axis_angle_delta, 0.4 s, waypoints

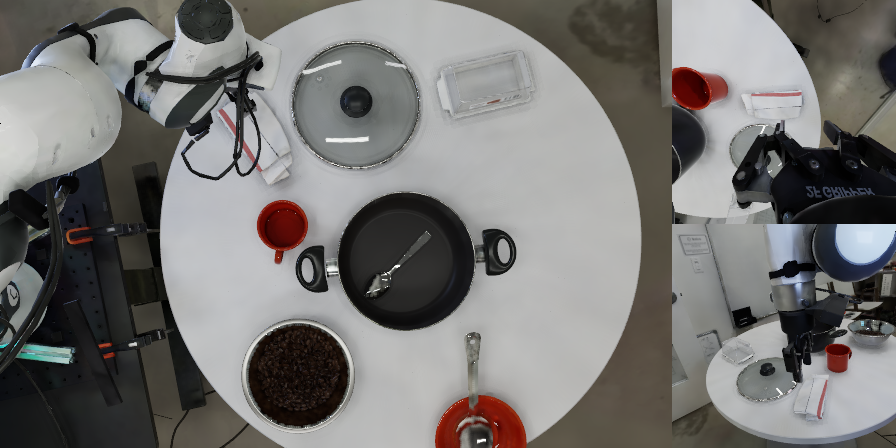R 454 273 150, -4 0 -100, -33 94 1, 66. Camera 547 -76 1386, 2 7 -100, 98 -22 1

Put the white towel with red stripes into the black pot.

position: -1.2 0.2 -12.5; rotation: 0.08 -0.79 -0.60 2.7; gripper: 6.5
